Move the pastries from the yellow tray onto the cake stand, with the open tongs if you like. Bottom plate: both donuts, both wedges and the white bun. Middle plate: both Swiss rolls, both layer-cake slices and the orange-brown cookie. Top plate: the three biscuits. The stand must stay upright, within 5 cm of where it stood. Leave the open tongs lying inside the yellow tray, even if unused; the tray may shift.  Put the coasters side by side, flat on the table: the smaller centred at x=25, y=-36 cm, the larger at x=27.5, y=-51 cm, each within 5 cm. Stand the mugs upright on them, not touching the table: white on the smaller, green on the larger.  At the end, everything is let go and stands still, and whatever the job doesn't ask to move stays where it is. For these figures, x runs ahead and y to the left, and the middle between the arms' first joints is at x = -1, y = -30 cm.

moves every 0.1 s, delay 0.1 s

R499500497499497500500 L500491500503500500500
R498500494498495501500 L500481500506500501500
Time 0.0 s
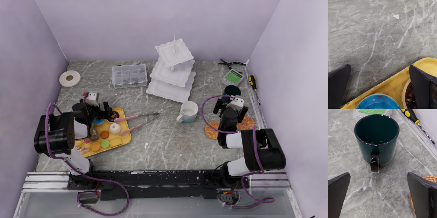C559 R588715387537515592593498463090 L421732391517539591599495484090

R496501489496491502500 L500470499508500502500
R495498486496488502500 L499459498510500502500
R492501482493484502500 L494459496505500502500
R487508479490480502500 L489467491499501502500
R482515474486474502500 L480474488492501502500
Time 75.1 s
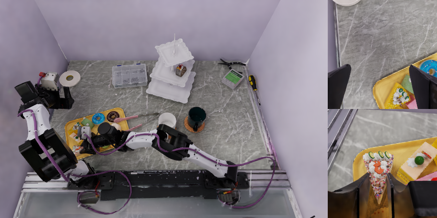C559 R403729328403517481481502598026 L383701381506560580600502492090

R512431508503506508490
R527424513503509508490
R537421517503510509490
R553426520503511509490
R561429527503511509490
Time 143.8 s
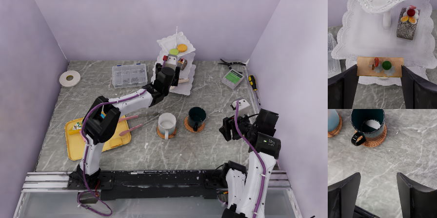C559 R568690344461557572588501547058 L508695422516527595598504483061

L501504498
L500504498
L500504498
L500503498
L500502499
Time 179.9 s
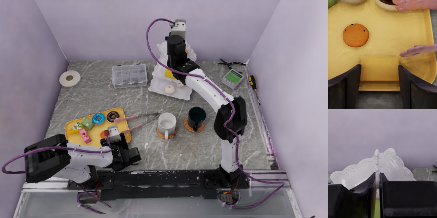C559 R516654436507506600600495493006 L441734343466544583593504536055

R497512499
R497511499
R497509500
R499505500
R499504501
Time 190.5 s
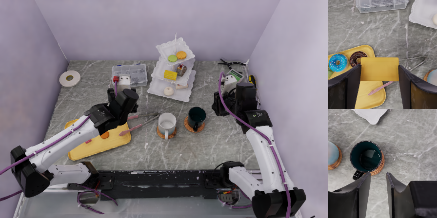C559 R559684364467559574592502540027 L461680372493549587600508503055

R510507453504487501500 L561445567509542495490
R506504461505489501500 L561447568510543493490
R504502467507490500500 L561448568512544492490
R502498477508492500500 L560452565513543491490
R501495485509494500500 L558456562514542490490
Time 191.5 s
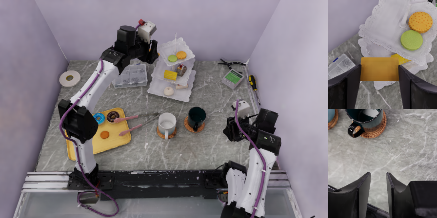C559 R570694342463564568590506543027 L491662425558538572578500437055

R495483507511496500500 L532479527513522489490
R495484507510496500500 L526484520512518491490
R497487507508497499500 L522485517512515491490
R499489506507498499500 L516482509511512493490
R501493505504500499500 L512477503510509494490
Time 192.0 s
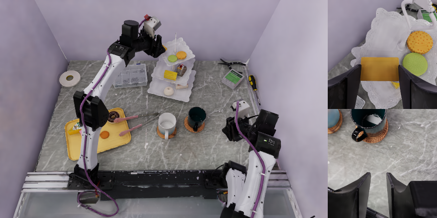C559 R568691343461559571588503547027 L499665436571530563567498426056

R501495503 L508473500510508495490
R501497501 L507472499510507495490
R501498500 L506475499509506495490
L506480499508506496490
L505482500507505496490
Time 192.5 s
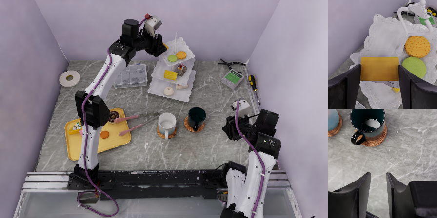C559 R568690344460557572588501548027 L501662437574526562564499423056

L503486500505504497490
L502490500504502498490
L501496500
L501502500
L500505500
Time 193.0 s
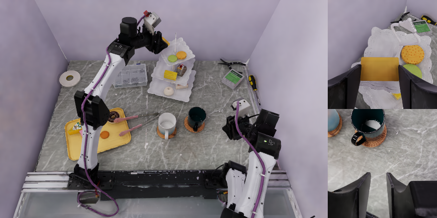C559 R568690344460556572588501548027 L502657437578519560561502421056

L500506499
L500506499
L500506500
L500505499
L500504500
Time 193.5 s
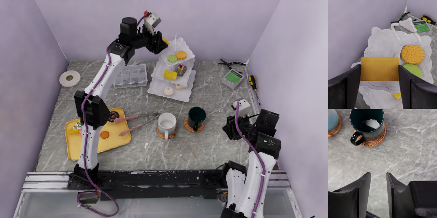C559 R568690344461557572588501547027 L502657437578519560561502421056

L500504499
hold
hold
L500497499
L500496499
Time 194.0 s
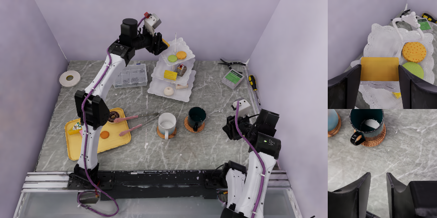C559 R569690344461557572588501547027 L502659437577521560561501421056

L500496499
L500496498
L503502501
L507509504
L508515506
L508520508
L508523508
L507522506
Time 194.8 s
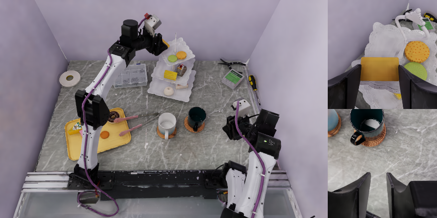C559 R569690344461557572588501547027 L502662438577521561562501421056

L506516505
L505512504
L504504503
L504501503
L504502502
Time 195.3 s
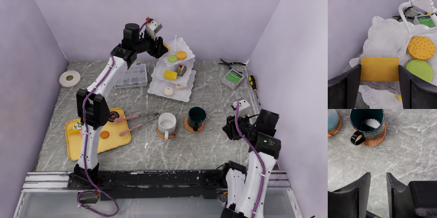C559 R568690344461557572588501547027 L503666439577521561562501422056

L504503502
L504504502
L503505501
L501506502
L500507502
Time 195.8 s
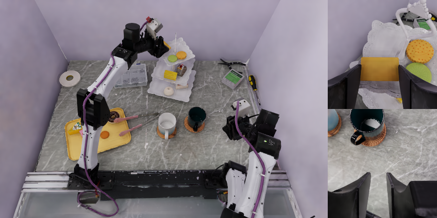C559 R568690344461557572588501547027 L504665439577519561562502421056

L500506502
L500504501
L500502500
hold
hold
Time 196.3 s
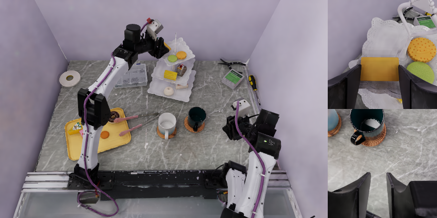C559 R568690344461557572588501547027 L504667440577520561562502421056

hold
L499499500500500500514
L499498500500500500512
L497492498500500500510
L495485495
L490480492499498501500
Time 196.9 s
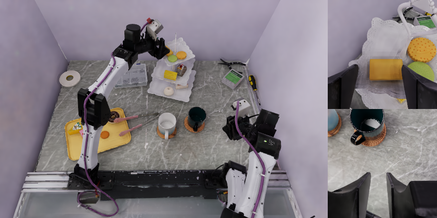C559 R568690344461557572588501547027 L504667440577520561562502421067

L487475488498497502500
L480471484498493503500
L473465480499489504500
L463463472500485504500
L457465464500481505500
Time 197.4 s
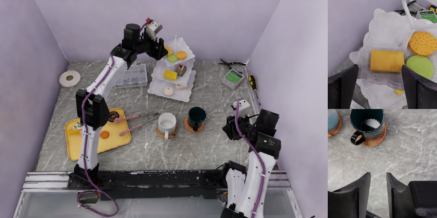C559 R568690344461557572588501547027 L501667437573527563566500425067

L450475456498478505500
L446483453498475505500
L441495447496473504500
L438502443496471503500
L438507440496470502500
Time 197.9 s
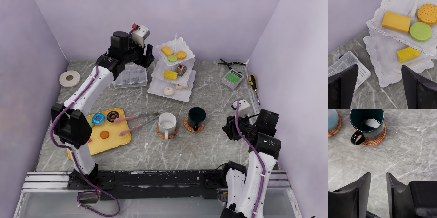C559 R568690344461557572588501547027 L481665419552537577583503444067

L439509440497469501500
L439512441498469501500
L439517441497469500500
L438524441497469500500
L438529441496469500500
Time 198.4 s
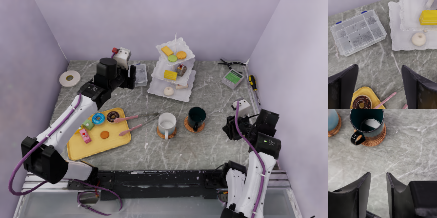C559 R568690344461557572588501547027 L460673394523543587596504473067

L439534440495469500500
L439537440494469500500
L439540440494469500500
L439544439494469500500
L440546442494470500500
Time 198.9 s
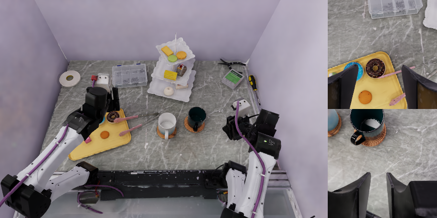C559 R568690344461557572588501547027 L439685371494546588600503505067

L442547443494471501500
L446545450495473501500
L450544454495474501500
L454540461496476501500
L457539466496477501500
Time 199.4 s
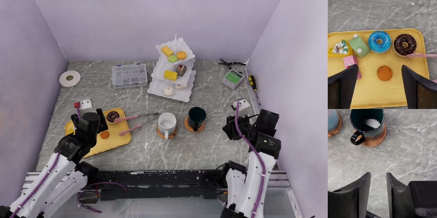C559 R568690344461557572588501547027 L422701352471549582595501532067

L462534473497480501500
L466530479498482501500
L472526484497484502500
L476523488497487502500
L484513492498491502500
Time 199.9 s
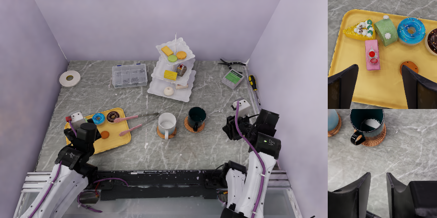C559 R568690344461557572588501547027 L411714343456552573586502551067

L488505495500493501500
L493499498501496501500
L495498498502496501500
L495498498501496501500
L494499497501496501500
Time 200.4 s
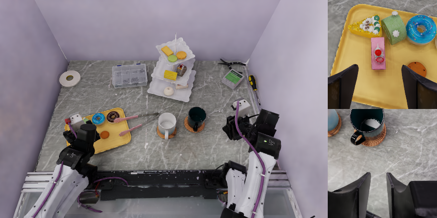C559 R568690344461557572588501547027 L409716342452552571584503554067

L495499497500497501500
L496500497
L497501497
L498501498
L498501498
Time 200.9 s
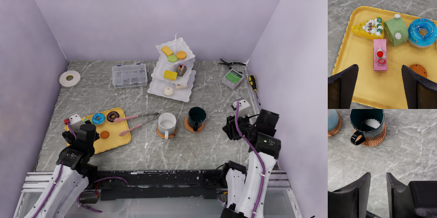C559 R568690344461557572588501547027 L408716342450551570583503556067

L499502498
L499501498
hold
hold
hold
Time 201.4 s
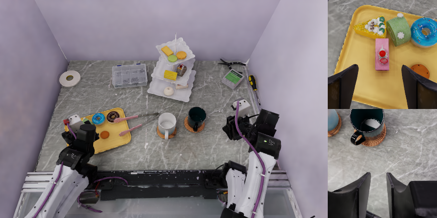C559 R568690344461557572588501547027 L407716342449552569582504557067

hold
hold
L499509505501498500493
L498519510501495500493
L498527511502494500486
L498529512503493499487
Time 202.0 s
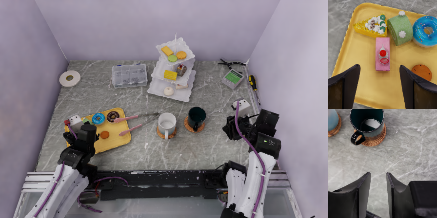C559 R568690344461557572588501547027 L407720342448553567581505558060

L499522512506495498489
L500516512508496498500
L500513509507497499500
L500513506505498499500
L500508505504498500500
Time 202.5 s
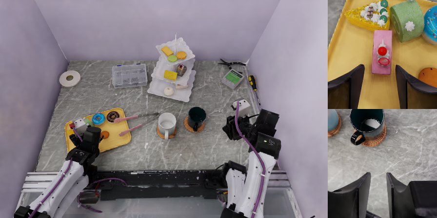C559 R568690344461557572588501547027 L406731343446553565579506561048

L500503505504499499500
L500499505504499499500
L500498504503499500500
L501499503
L501499503
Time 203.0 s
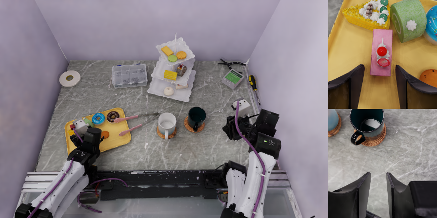C559 R568690344461557572588501547027 L406732343445552565578505562048

L500500502
hold
hold
hold
L501500500500500500493
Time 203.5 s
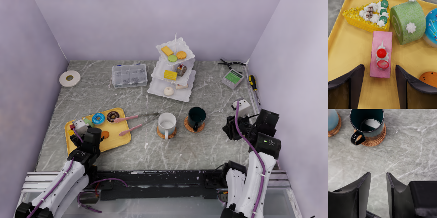C559 R568690344461557572588501547027 L406732344445551566578504563048

L501500499500500500493
L501500499500500500486
L500500499500500500486
L499501499499500500486
L499501499499500500486
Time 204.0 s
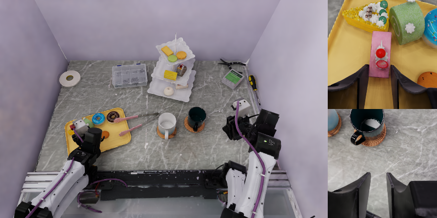C559 R568690344461557572588501547027 L406732344445551566578503563031

L500501499499500500486
L500500499499501500486
L500501499499501500486
L500501499499501500493
L501501500499501500493
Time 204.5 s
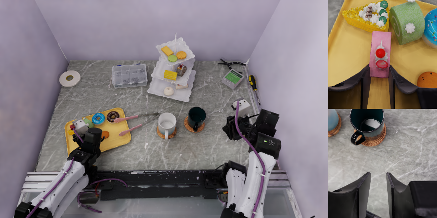C559 R568690344461557572588501547027 L406732344445551566578503563025

L501501500499501500493
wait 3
L500492500
L500483500
L500470499499501500490
L500458499498501500490
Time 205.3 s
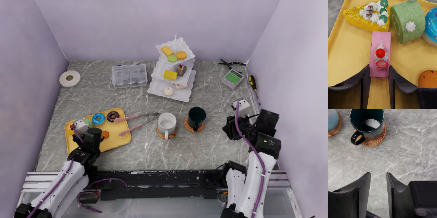C559 R568690344461557572588501547027 L406731343445552566578505562025

L502457502500504500490
L503463503500507500490
L504475503500510501490
L505480505500512501490
L507480508502513500490
